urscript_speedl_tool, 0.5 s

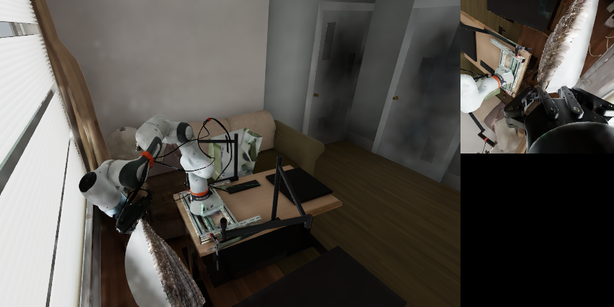R -383 756 790, 25 90 35, -56 43 -71, 33. Camera 1362, 0 46 89, 100 0 0

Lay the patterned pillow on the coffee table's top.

speedl(in_tool([0.117, 0.022, 0.023, 0.10, 0.14, 0.10]), a=5)
rq_move(254)
